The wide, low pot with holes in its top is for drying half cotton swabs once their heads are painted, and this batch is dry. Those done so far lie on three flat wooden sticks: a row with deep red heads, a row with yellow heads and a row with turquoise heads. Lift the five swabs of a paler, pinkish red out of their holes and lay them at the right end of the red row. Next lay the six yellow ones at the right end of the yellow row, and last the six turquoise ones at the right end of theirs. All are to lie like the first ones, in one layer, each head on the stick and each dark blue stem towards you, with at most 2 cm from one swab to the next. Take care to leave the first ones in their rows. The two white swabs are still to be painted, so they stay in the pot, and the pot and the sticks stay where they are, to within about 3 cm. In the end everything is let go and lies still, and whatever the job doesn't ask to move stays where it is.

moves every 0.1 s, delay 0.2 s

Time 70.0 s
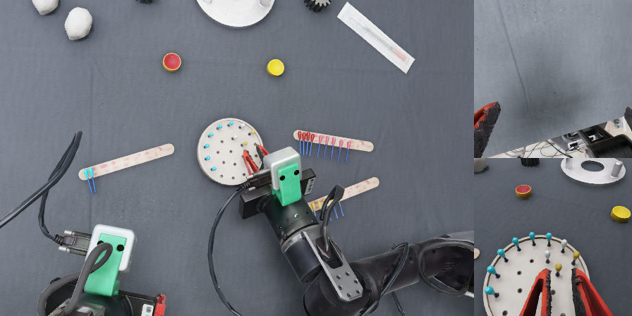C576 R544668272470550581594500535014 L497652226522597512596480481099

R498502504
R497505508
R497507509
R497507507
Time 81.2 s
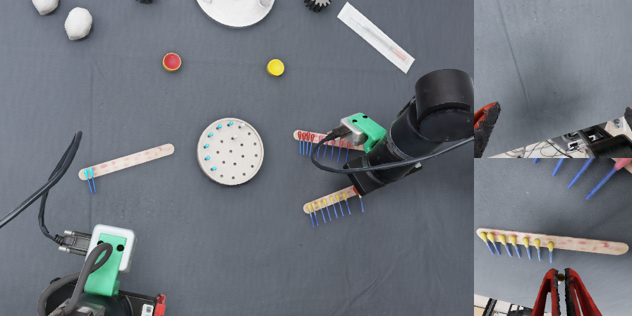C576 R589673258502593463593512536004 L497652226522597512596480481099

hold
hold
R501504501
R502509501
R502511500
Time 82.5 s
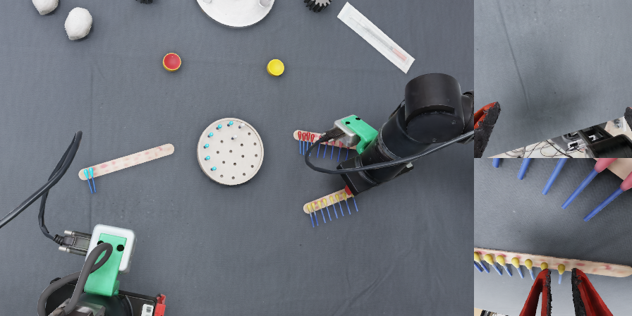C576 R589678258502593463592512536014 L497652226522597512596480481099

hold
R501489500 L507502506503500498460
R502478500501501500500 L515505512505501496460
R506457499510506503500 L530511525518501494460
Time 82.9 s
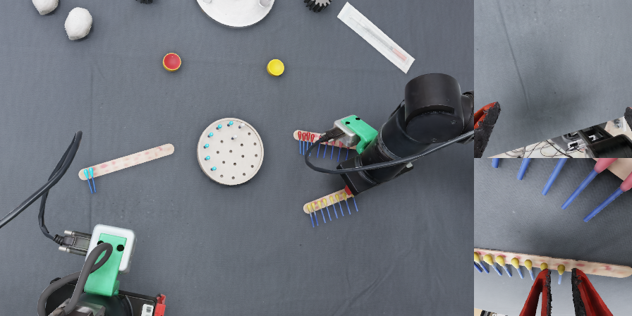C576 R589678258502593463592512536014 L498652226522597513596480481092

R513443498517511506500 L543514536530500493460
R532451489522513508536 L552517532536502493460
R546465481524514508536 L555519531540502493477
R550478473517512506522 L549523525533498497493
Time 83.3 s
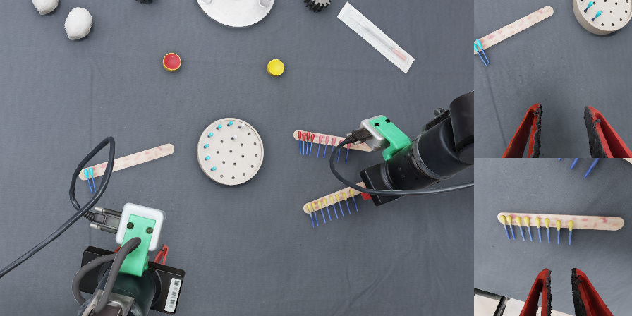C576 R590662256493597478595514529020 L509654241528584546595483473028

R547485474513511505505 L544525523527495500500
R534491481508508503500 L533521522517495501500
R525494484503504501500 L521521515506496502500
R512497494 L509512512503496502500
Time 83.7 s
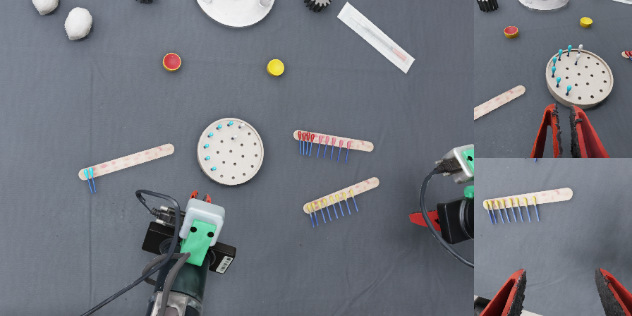C576 R606653248482598504597517519049 L525662255526553581596497471013

R504499497 L504506509501496502500
L503502504
L503499502
hold
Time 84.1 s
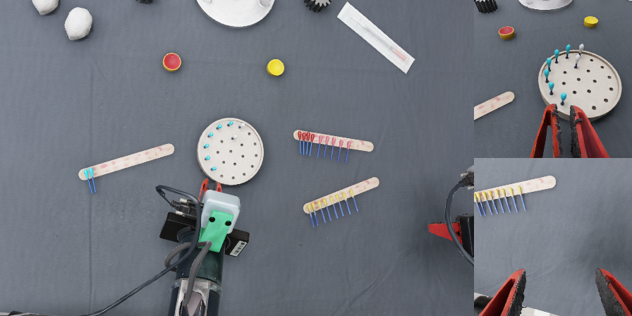C576 R611652246481598506597517517049 L528666259520551584597501476013

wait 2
L501503505
L503506508
L504507510
L504507511
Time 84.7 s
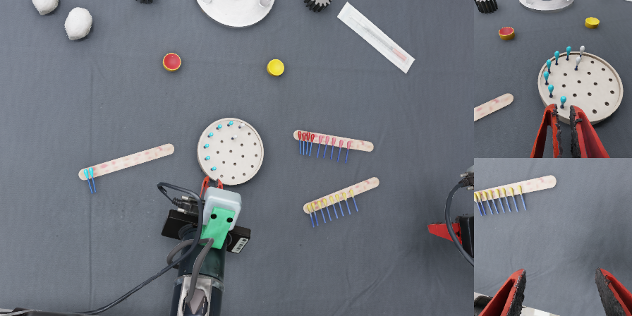C576 R611652245481598506597517517049 L528667260519551584597501477013

L503507510
L502507508
L503505504
L502502503
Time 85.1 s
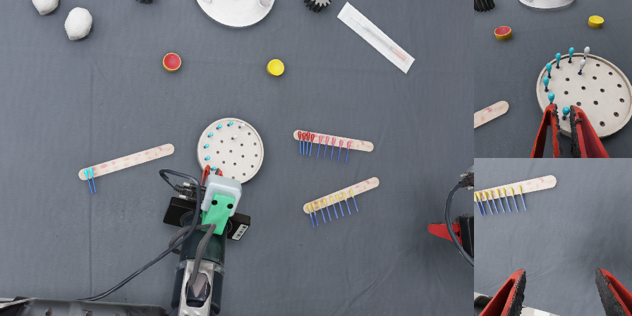C576 R611652245481598506597517517049 L529670264519551584597501477013

L502501501500501499486
L501500501500501499486
hold
hold
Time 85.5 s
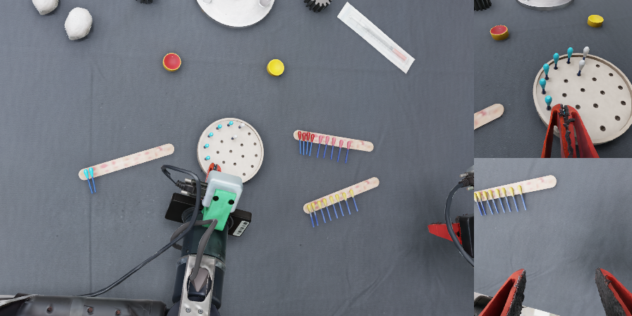C576 R611652245481598506597517517049 L530671265520550584597500476004

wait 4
L500498500
L501496499
L500494499
L500492500
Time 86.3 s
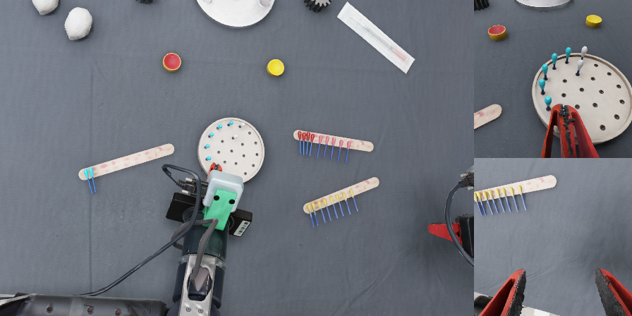C576 R611652245481598506597517517049 L530671265521551584597500476004

L500492500
L500492500
L499488500
L499484500
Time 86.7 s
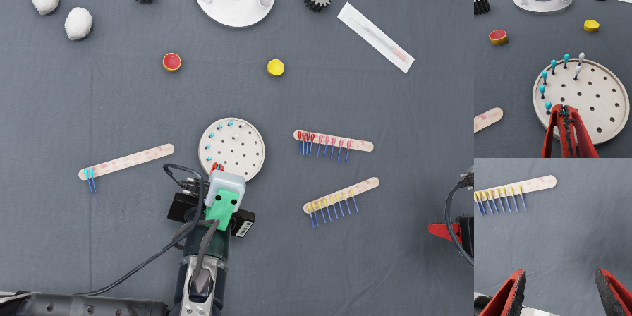C576 R611652245481598506597517517049 L531668265521550584597499476004

L489478501494501498496
L478474501486502495496
L457480507475494497496
L444491509466486500496
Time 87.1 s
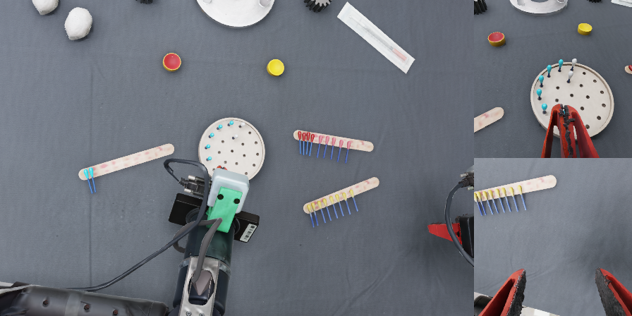C576 R611652245481598506597517517049 L529661263526559576596491474004

L445493512464481505496
L448495513462478508496
L452497513462479509496
L453498512463479509496
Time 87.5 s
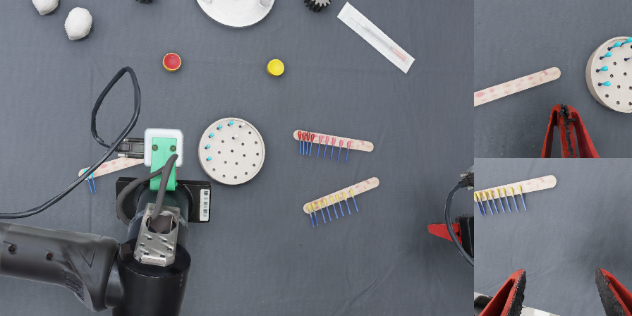C576 R611652245481598506597517517049 L510661262513590541599486501004

L455507509467482509496
L460516506472485508496
L478524501482490506496
L493527499490495504496
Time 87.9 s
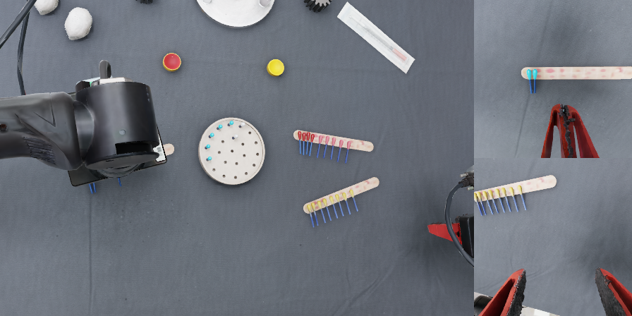C576 R611652245481598506597517517049 L493663265498600492595504530004

L504521495495500501496
L503514497
L501507499
L500504499
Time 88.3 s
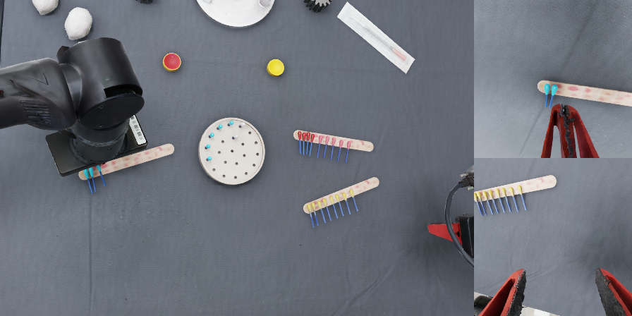C576 R611652245481598506597517517049 L489671265495598479592512536004

L500502499
L499502499
L499502499
L500502499
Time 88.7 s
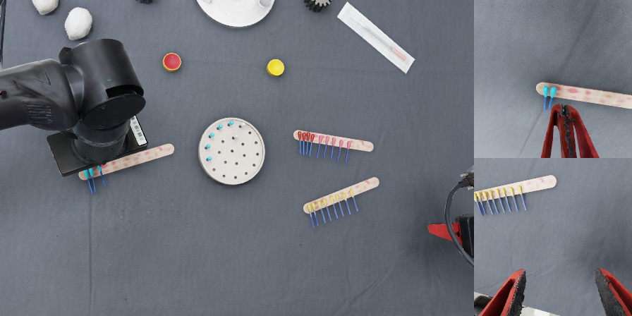C576 R611652245481598506597517517049 L489672265495598479592513536004

hold
hold
hold
hold
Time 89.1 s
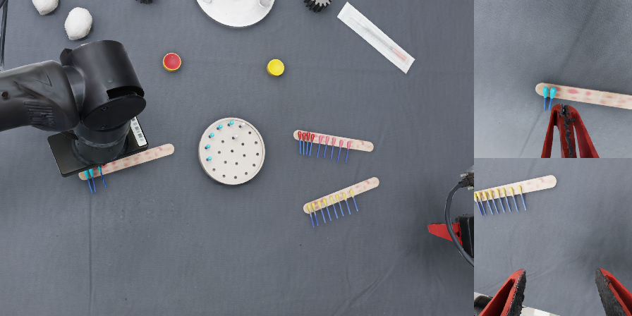C576 R611652245481598506597517517049 L489672265495598478593513536004

L500504499
L501509498
L501511497
L501510498
L501506499
L501504500
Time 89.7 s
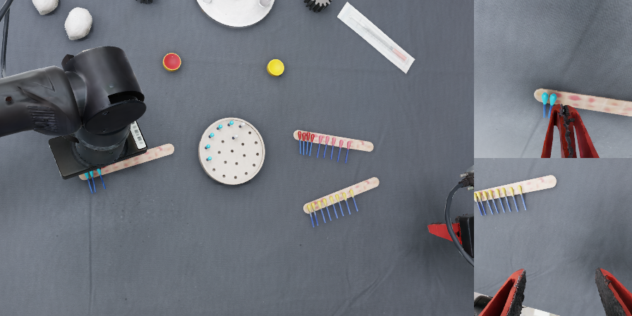C576 R611652245481598506597517517049 L489675265494597478593513536004

L501502500500500500514
L501501500500500500509
L501500500500500500505
hold
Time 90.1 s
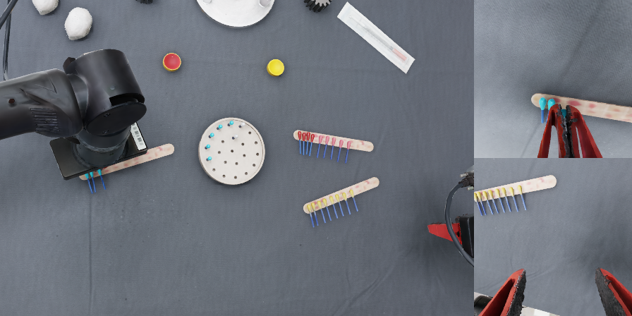C576 R611652245481598506597517517049 L489677264494597478593513536010

hold
hold
L498490500
L497480500502500500500
L510468501515508498500
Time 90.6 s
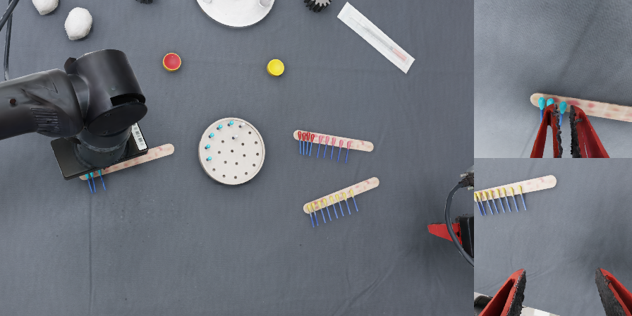C576 R611652245481598506597517517049 L489677264494597478593513535013

L520462502526516497500
L534472497533523494500
L541485495537526492500
L545495488536527492500
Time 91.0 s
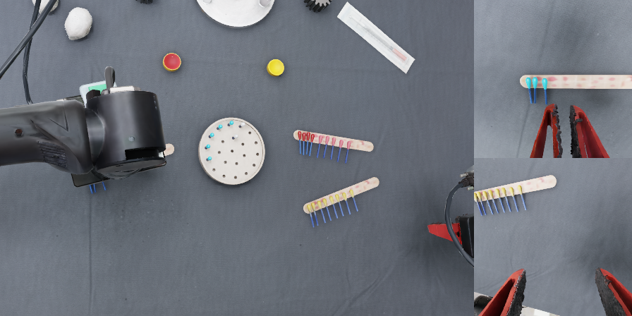C576 R611652245481598506597517517049 L496665266496600506597503523013

L546499485535527492500
L549503487533523495500
L550507487530519498500
L539515492517511499500
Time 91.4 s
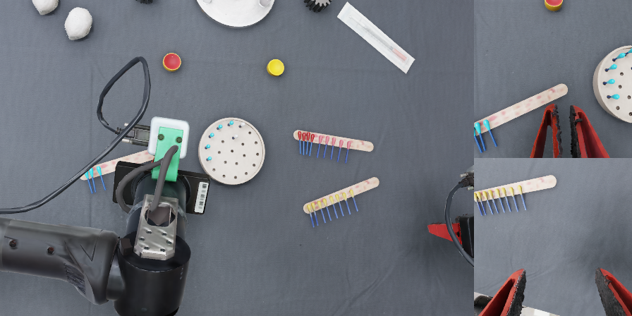C576 R611652245481598506597517517049 L513661267515580558598494482013

L522522498506504500500
L509514506503501501500
L503509504
L501504502
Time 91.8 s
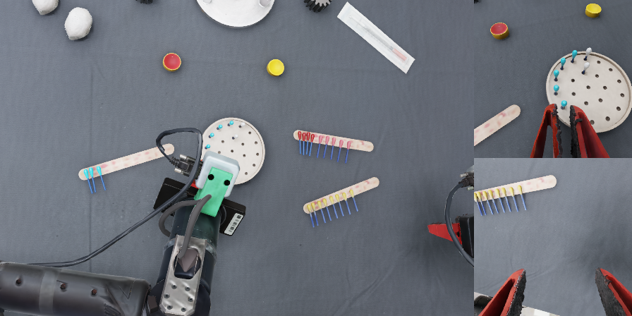C576 R611652245481598506597517517049 L526666266524565572595500468013

hold
hold
hold
hold
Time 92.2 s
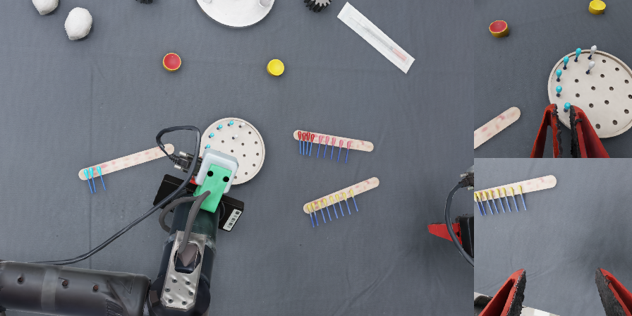C576 R611652245481598506597517517049 L526667266524565572595501468013

hold
L502504502
L504508504
L504509504
L504508504
L502505503
L501503502
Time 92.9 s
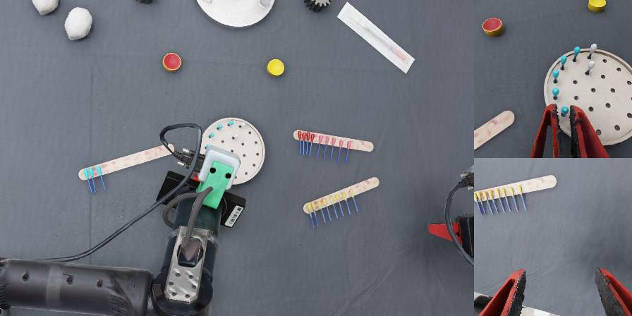C576 R611652245481598506597517517049 L528670268524565572595501468013

L500501501500500499486
L500501500500500499486
hold
hold
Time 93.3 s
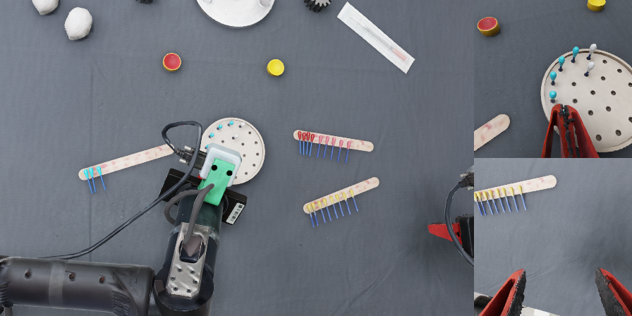C576 R611652245481598506597517517049 L528671269525565572595500467004

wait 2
L498498500
L497496501
L497493502
L497492502
L498490502
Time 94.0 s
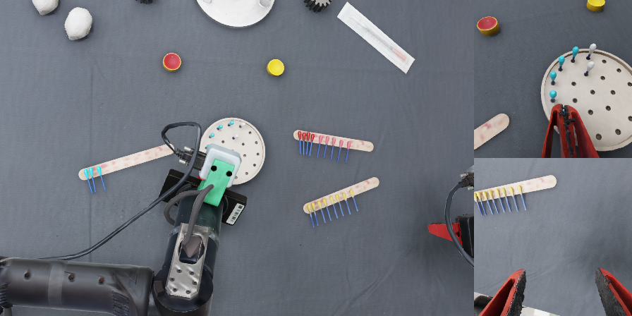C576 R611652245481598506597517517049 L528671268525565572595499467004

L499490501
L499486501
L499484501
L490477502493497500496
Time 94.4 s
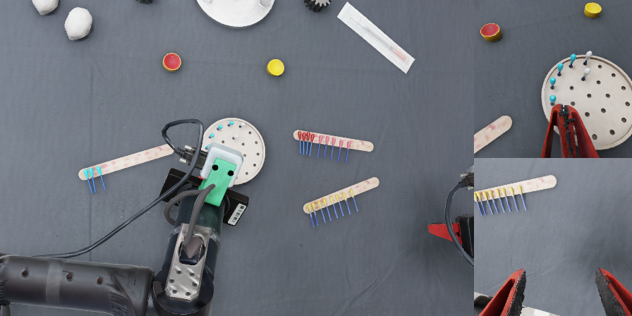C576 R611652245481598506597517517049 L528668268526565572594499467004

L481472501486495499496
L466476506477487502496
L453488507467479506496
L454491510465478509496
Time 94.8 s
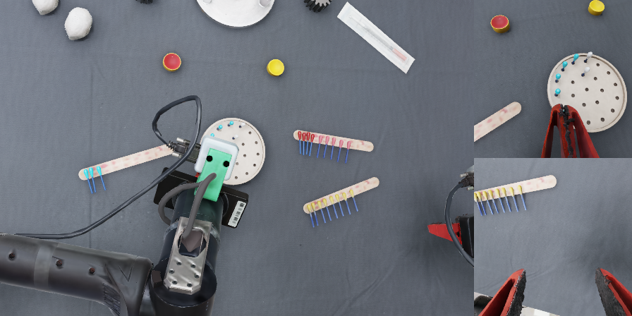C576 R611652245481598506597517517049 L524661266523577560596491474004

L457493510466477509496
L460497508465477507496
L459500506464478505496
L462509505468480504496
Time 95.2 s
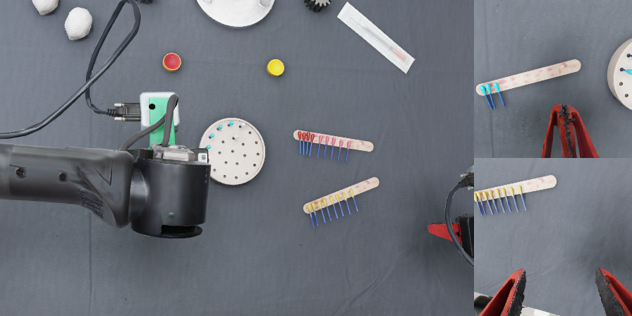C576 R611652245481598506597517517049 L507661265502599514600496509004

L466517502472483504496
L481522499482489503496
L495525499490494502496
L504518498495499500496
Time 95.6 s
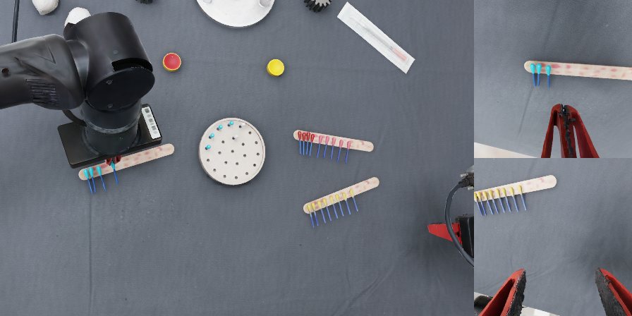C576 R611652245481598506597517517049 L491667266500595469593511536004

L503512499
L500504500
hold
hold
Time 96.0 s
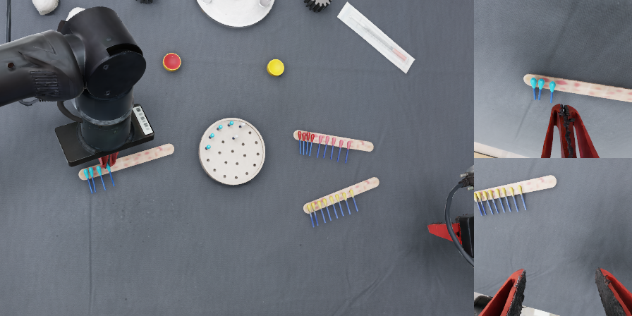C576 R611652245481598506597517517049 L492672265501594465592513536004

hold
L500504500
L500508500
L500511500
L501511499
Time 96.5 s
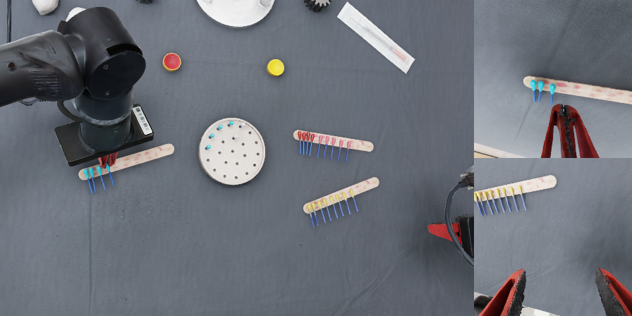C576 R611652245481598506597517517049 L492673266501593465592513536004

L501507499
L501504499
L500502500501500500514
L500501500500500500509
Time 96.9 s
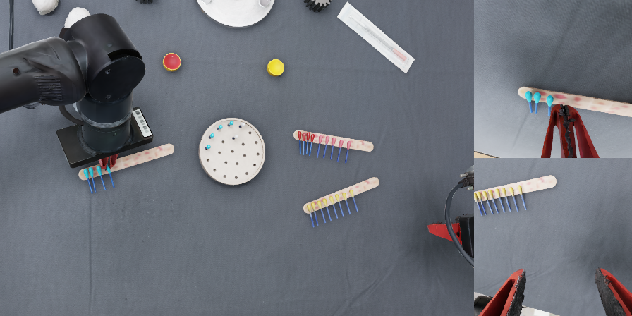C576 R611652245481598506597517517049 L492676265501593464592513536004

L499501500500500500505
hold
hold
hold
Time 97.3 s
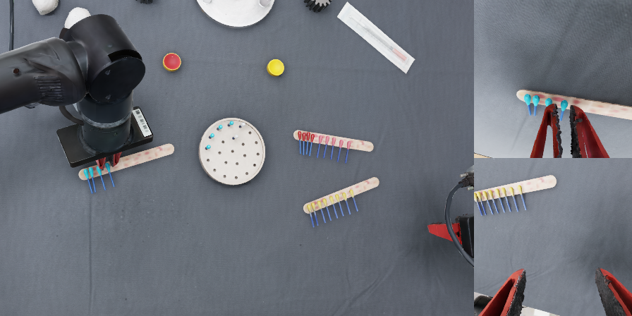C576 R611652245481598506597517517049 L492677266501594465592513536013

L499489500501501500500
L498478500502501500500
L509468503517509499500
L518464506531516498500
L530473502538522496500
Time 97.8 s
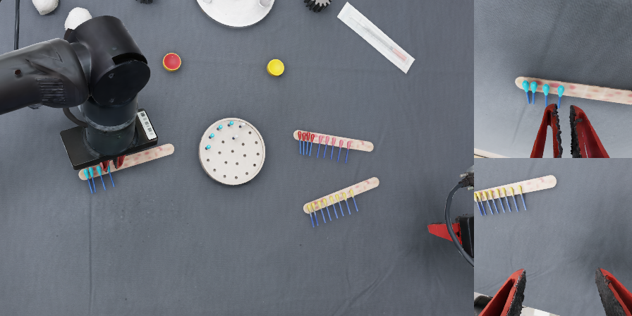C576 R611652245481598506597517517049 L494672265500595470594511534013

L536485499540524495500
L539493494540525494500
L540498492539525493500
L544501491537523495500
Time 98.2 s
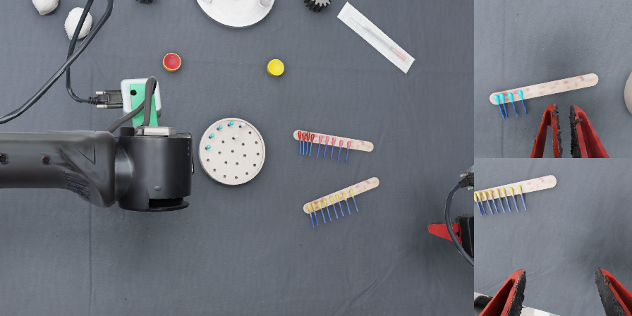C576 R611652245481598506597517517049 L506662269503597526600496505013

L547505491535520497500
L538515494522513498500
L525523499510507498500
L509516507504502499500
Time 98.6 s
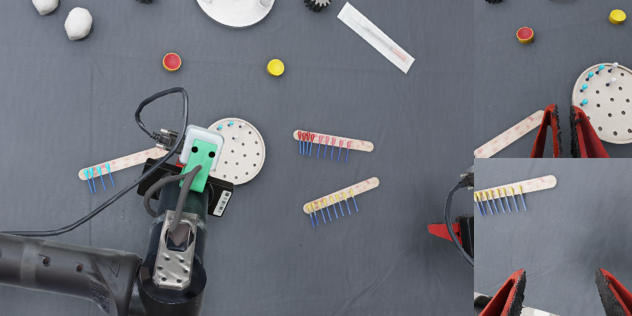C576 R611652245481598506597517517049 L522661269521570569596499472013

L502511505
L501504503
hold
hold
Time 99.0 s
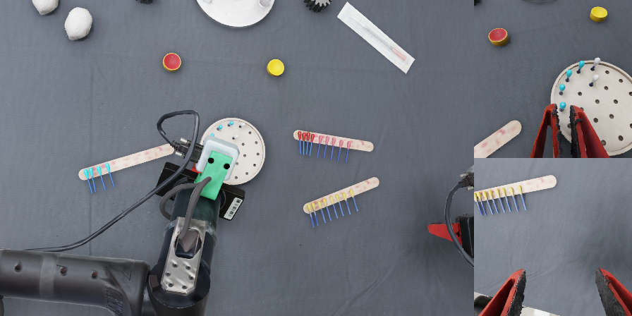C576 R611652245481598506597517517049 L526667270525565572595500468013

hold
L502503503
L503507505
L503509505
L503508504
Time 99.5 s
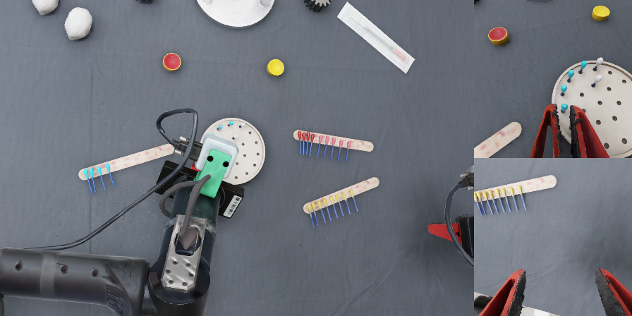C576 R611652245481598506597517517049 L527668271524565572595500468013

L502506503
L502503502
L501501501500500500486
L501500500500500500486
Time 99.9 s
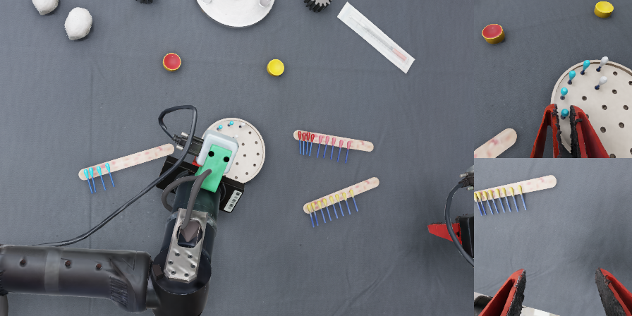C576 R611652245481598506597517517049 L527671273524565572595500468013

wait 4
L501497501
L501494501501500500496
L501492501
L501492500
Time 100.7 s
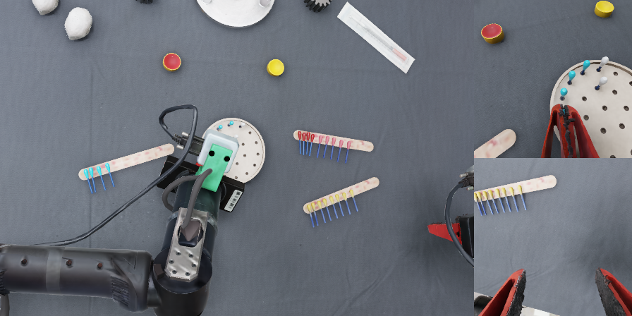C576 R611652245481598506597517517049 L528671273524565572595500468004

L500491501
L498490501
L498486501
L499483501
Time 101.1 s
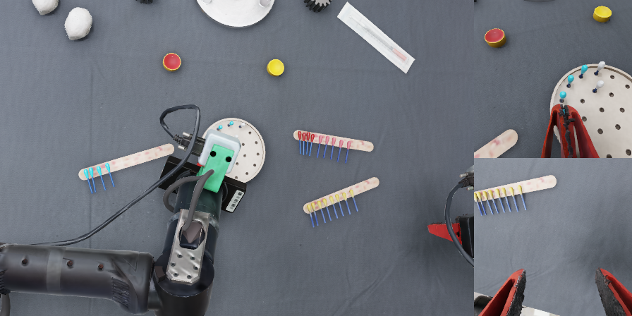C576 R611652245481598506597517517049 L528668273524565573595500468004

L491477501492496501496
L481472499484493501496
L470475503476487502496
L459488503468481504496
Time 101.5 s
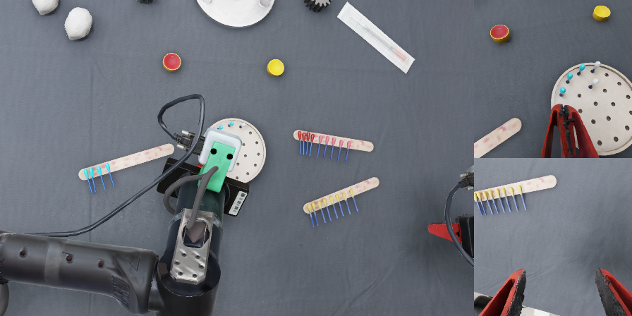C576 R611652245481598506597517517049 L526663270522572566596496472004

L456493505466479507496
L459494505465478507496
L462497503464478506496
L461500503464478505496
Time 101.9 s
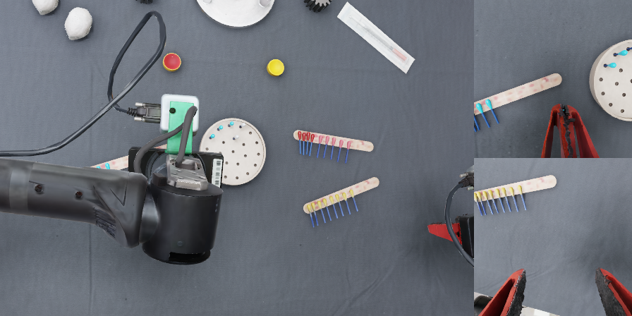C576 R611652245481598506597517517049 L512661267506596526600494499004

L465510500467480504496
L469518499470482504496
L483523497480489503496
L496525498489494501496
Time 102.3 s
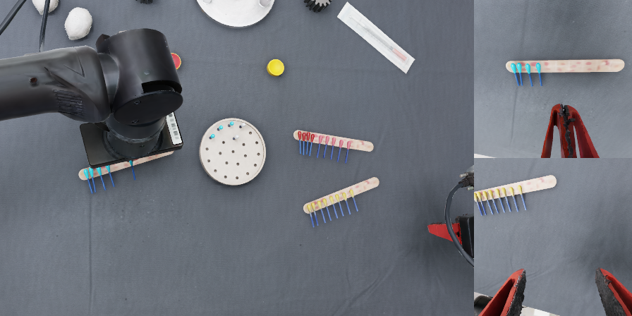C576 R611652245481598506597517517049 L498663267500597477596507528004

L504518497495498500496
L502512500
L501505501
hold
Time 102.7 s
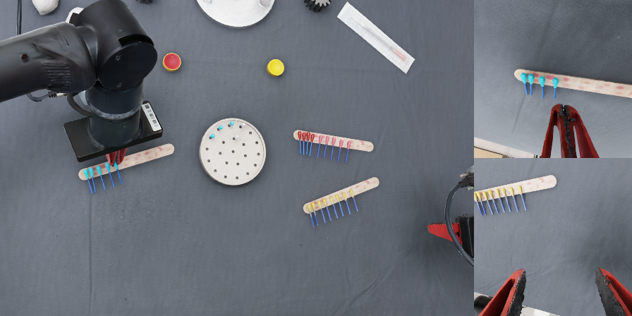C576 R611652245481598506597517517049 L495671266501593462593513535004

hold
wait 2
L499504500
L499509501
L500511500
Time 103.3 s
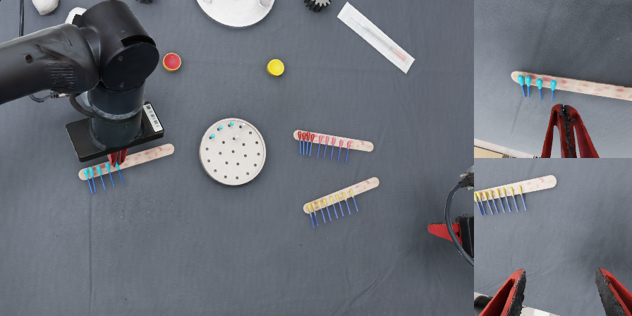C576 R611652245481598506597517517049 L495672266501593462593514535004

L501511500
L502507500
L501505499
L501502500501500499514
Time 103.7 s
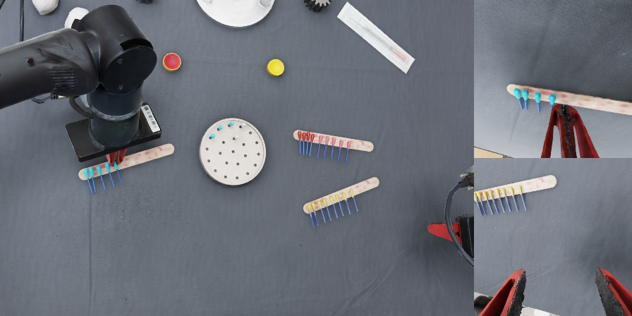C576 R611652245481598506597517517049 L495676266500592462593514535004

L500501500501500499509
L500500500500500500505
hold
hold
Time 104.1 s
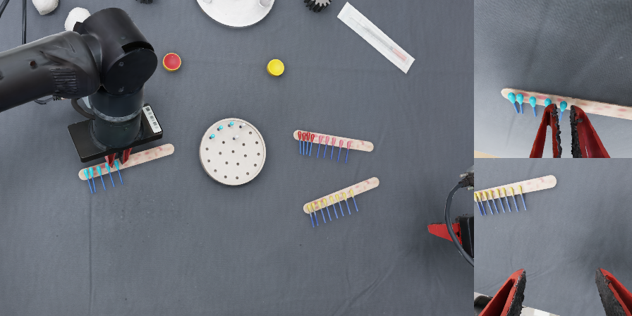C576 R611652245481598506597517517049 L495677267501593463593513535013

hold
L498489500501501500500
L497478500502501500500
L508468504517507499500
L516463508531513498500
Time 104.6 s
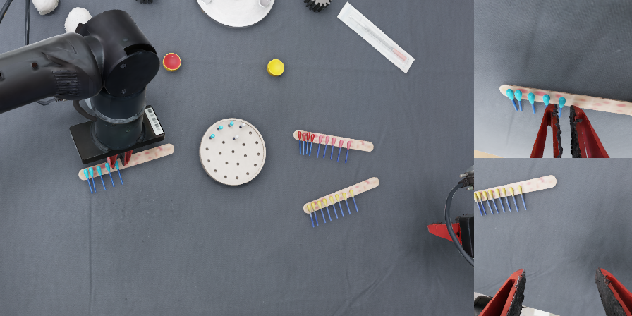C576 R611652245481598506597517517049 L496675266501593463593512533013

L529472505539519496500
L535485503541521495500
L539494498541523494500
L540498495541523493500
